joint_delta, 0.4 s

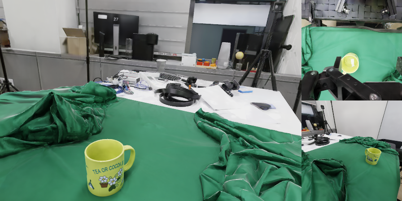R joints 0 -35 2 -145 -4 95 0, 294 -10 394, -25 -9 -96, -5 100 -8, 88. Camera 88 -293 347, 86 38 -34, 42 -91 6

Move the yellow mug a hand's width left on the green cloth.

R498516494451501590498456
